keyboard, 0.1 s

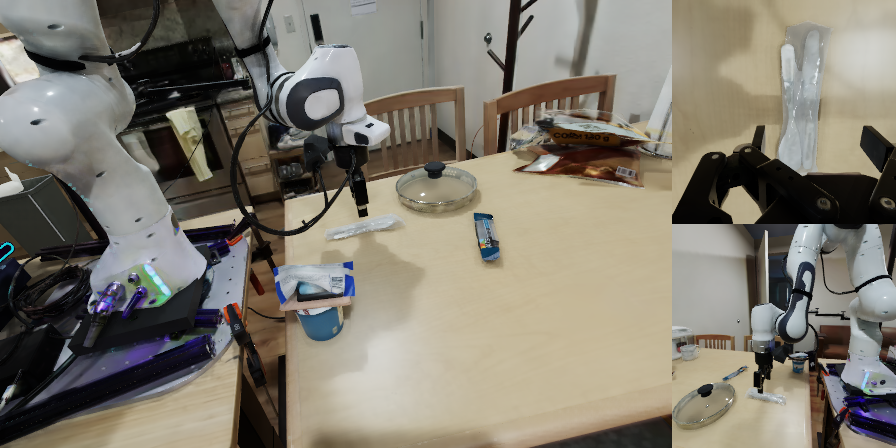R -15 412 691, 1 100 0, -11 0 99, 88. Camera 475, -10 54 83, 98 17 0

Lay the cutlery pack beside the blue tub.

-
